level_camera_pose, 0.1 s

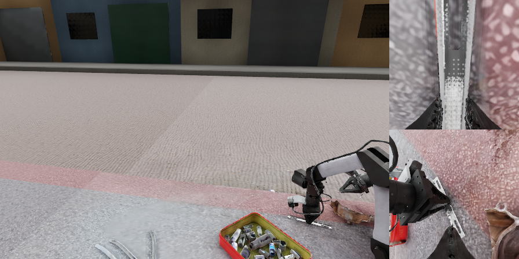R 671 619 883, -79 59 16, 60 70 37, 0. L 518 746 836, 1 100 -3, 40 3 92, 21. Camera 1063, 0 35 94, 100 0 0
R668655471421559516560570537000 L630687459501600497540503592021

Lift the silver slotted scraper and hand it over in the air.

R668655471421559516560570538000 L636684459500600500563500577000
